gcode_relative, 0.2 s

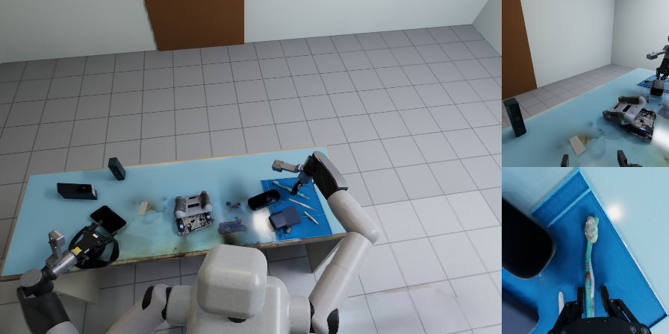R 556 -195 18, 7 16 -99, 93 -37 1, 24. L 255 528 157, 83 -48 -27, -50 -87 1, 70. Camera -99 -23 1244, 53 2 -85, 8 -100 2

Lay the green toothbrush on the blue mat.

T1 G91 G1 X-0.9 Y-0.6 Z-0.8 A0.3 B0.6 C-0.1 S26.6
